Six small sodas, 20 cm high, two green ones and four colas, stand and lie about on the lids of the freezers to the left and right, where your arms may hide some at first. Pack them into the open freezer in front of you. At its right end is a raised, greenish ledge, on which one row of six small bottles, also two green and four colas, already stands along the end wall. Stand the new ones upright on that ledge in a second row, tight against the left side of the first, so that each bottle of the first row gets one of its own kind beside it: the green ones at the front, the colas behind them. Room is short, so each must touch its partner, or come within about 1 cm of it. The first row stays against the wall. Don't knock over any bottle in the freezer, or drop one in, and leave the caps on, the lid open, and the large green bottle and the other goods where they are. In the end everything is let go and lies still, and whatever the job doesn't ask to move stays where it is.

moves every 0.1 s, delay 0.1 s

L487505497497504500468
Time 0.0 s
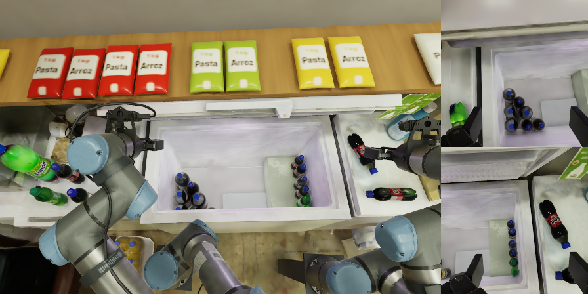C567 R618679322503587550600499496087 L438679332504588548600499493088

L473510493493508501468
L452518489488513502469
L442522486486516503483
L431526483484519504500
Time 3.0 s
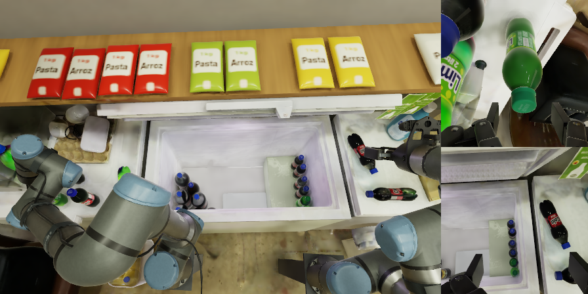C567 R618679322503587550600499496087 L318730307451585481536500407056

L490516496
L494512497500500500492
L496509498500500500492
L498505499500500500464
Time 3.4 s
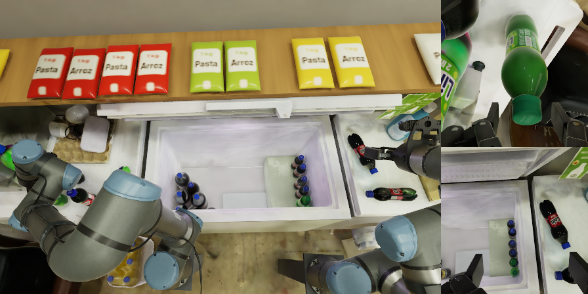C567 R618679322503587550600499496087 L314735306451585481536500407052

L499504499500500500471
L500502499500500500473
L500502499500500500486
L500497499500500499489
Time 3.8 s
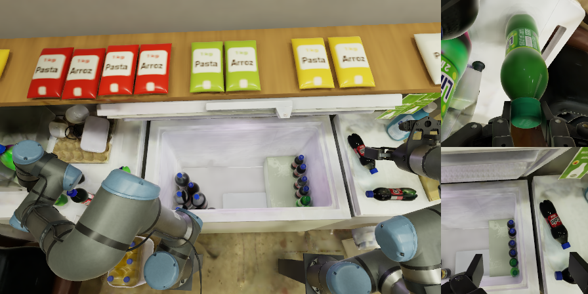C567 R618679322503587550600499496087 L314735306450585481536500407031

L500493499500500499489
L500484500500500500489
L500477500
L500478500
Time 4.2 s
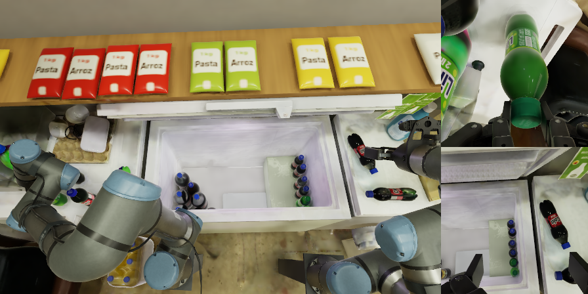C567 R618679322503587550600499496087 L314733306451585481536499407031

L500483500
L499491500
L499494500
L500498500
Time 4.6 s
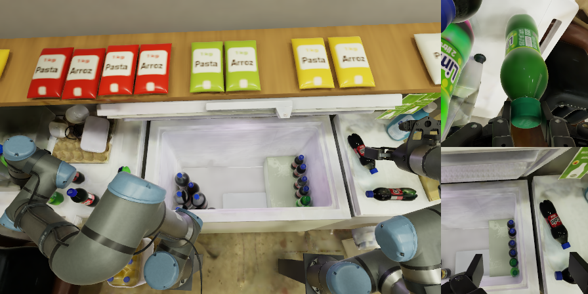C567 R618679322503587550600499496087 L314728306451585481536499407031

L500498500
hold
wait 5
R504511498499506500468 L513493500501501500490
R509522497499512500468 L526486500502502500490
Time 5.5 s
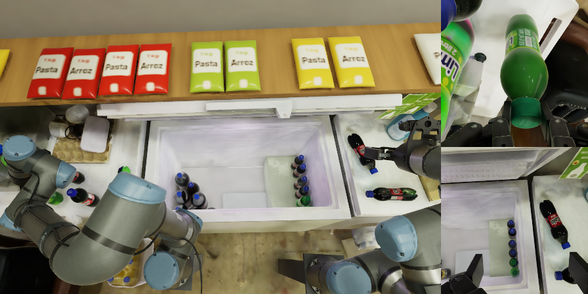C567 R618679322503587550600499495087 L314727306450585481536500407031

R515538494498520500469 L545477507503504500490
R518545492498525501483 L554474513503504501490
R521555490497530502500 L561475529503505501490
R523558490497532502500 L561478541503504501490
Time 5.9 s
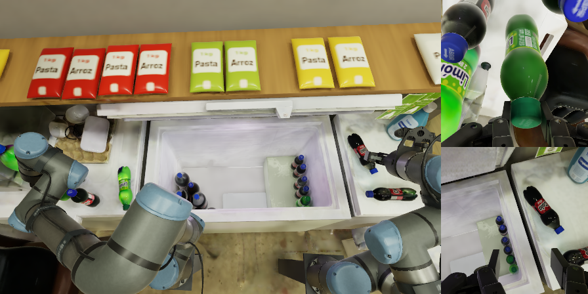C567 R624693319515588545595499470055 L330719309449585486531503405031

R524561490497533502500 L565485544503504500490
R523561490497533502500 L569489539504504501490
R523562490497533502500 L575494521504504501490
R523561490497533503500 L579496510504503501490
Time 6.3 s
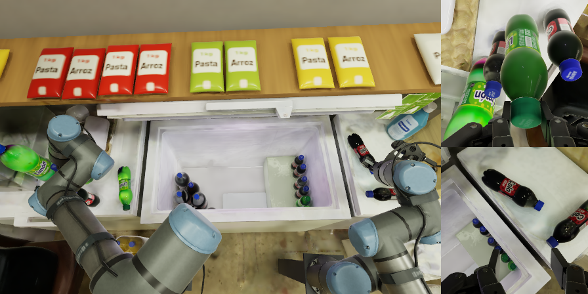C567 R632715315529590532575500434055 L355713323447585493526508404031

R524561490498533503500 L581499499503501501490
R524561489498533503500 L581503500503500501490
R523561489499532503500 L579514499503498501490
R522560490499532503500 L577523500503497501490
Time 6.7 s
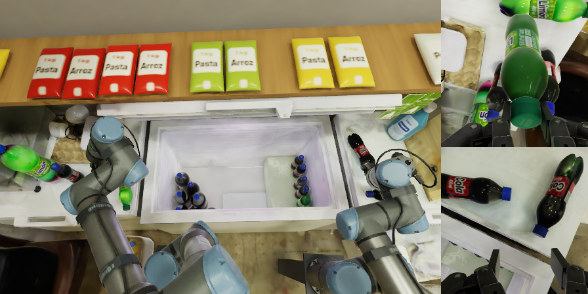C567 R641738312536592516541500409055 L384713324446584497525513404031

R519553491499528503500 L572536499502496501490
R517546492499525503500 L568543499502496501490
R512534493500519502500 L564550498502495501490
R510528495500515502500 L562553498501494502490
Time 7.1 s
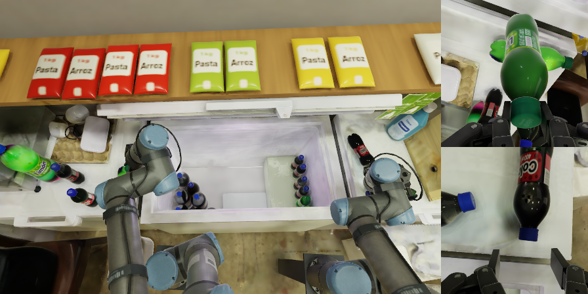C567 R648756308535594502507500400055 L411726324445583497529516406031

R505515497500508501500 L561553498501494502490
R503507499500503501500 L561554498500493501490
L563552500500492501490
L564551502500491501490
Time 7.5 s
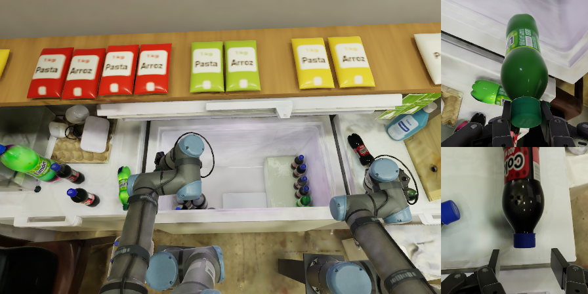C567 R650762307534594499497500400055 L433745323444582494537518409031

L567546506500489501490
L568544508499487500490
L570542509499486500490
L570542507498486500490
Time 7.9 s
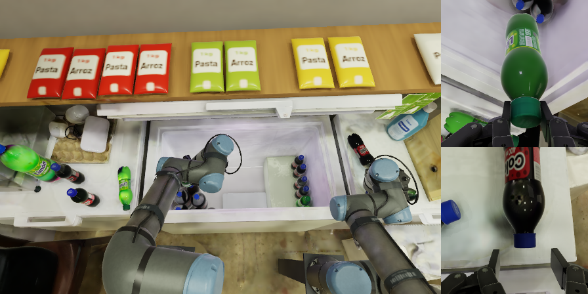C567 R650762307534594499497500400055 L458762325444582486550519415031

L570543504498485500490
L569544503498483500490
L568546500498482499490
L566547499498481499490
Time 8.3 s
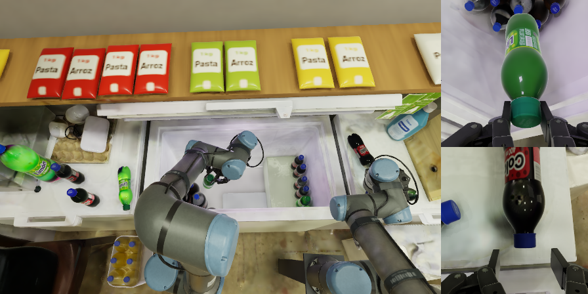C567 R650762307534594499497500400055 L484778327449582474566517427031

L565550496498479498490
L564551494498478498490
L565551493498477497490
L565550494498477497490
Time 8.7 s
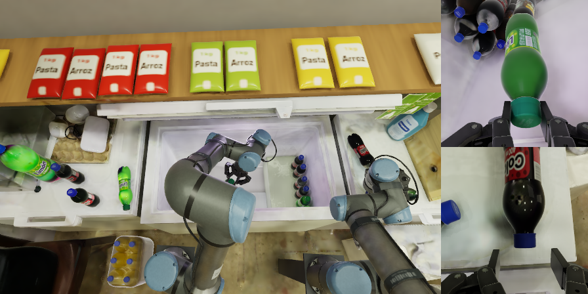C567 R650762307534594499497500400055 L508796326460582460583514446031

L567549494498477497490
L567548493498477497490
L568547491498478497490
L568546489499478497490
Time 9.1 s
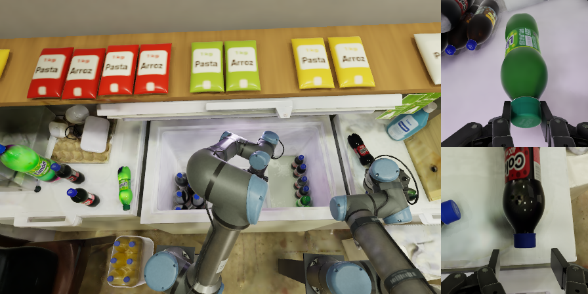C567 R650762307534594499497500400055 L532813324477583449596510473031

L568546486499479497490
L567546484500480497490
L566547482500481497490
L566547481500481497490
